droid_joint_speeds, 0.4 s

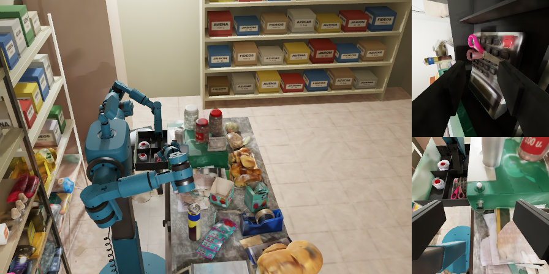R joints 13 91 151 104 69 -13 -143, 321 134 234, -3 74 -67, 100 -2 -6, 72. L joints 81 11 -50 -107 43 -55 11, 227 379 88, 2 -85 -52, -2 52 -85, 34. Camera 341 -1552 1530, 8 81 -58, 100 -9 0

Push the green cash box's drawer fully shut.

[0.00, 0.00, 0.00, 0.00, 0.00, 0.00, 0.00, 0.00, 0.18, -0.07, -0.21, 0.00, -0.04, -0.06, 0.02, 0.53]
